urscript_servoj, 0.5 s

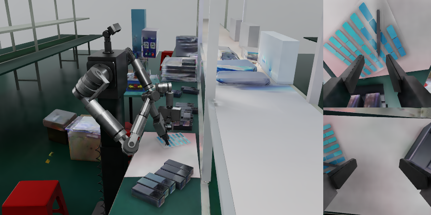R joints 137 -76 -128 -115 30 121 46, 390 -197 116, 41 3 -91, 8 -100 0, 72. L joints -122 -107 159 -89 -27 114 18, 382 30 84, 0 0 -100, -99 13 0, 34. Camera 521 -1774 903, -10 93 -34, 99 11 0
servoj([2.3947, -1.3290, -2.2379, -2.0049, 0.5308, 2.1036, 0.8019]) # right
rq_move(25) # right
servoj([-2.1362, -1.8595, 2.7799, -1.5520, -0.4691, 1.9810, 0.3083]) # left
rq_move(146) # left

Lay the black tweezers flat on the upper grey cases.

rq_move(27) # right
servoj([-2.1089, -1.9239, 2.7806, -1.4809, -0.4161, 1.9664, 0.3400]) # left
rq_move(159) # left
